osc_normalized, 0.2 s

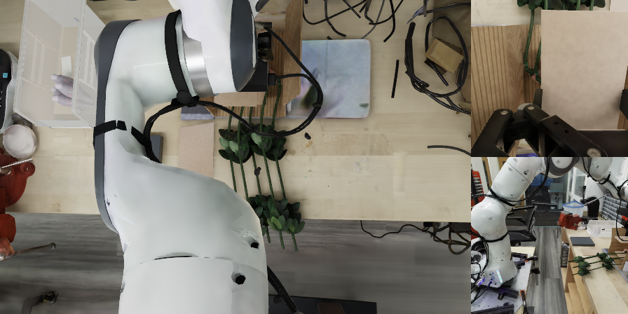R 727 99 175, 0 -1 -100, 3 100 -1, 80. Camera 469 -8 865, 12 15 -98, 2 -99 -15

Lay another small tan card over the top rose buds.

[-0.001, -0.003, -0.164, -0.005, 0.000, 0.000, -0.74]
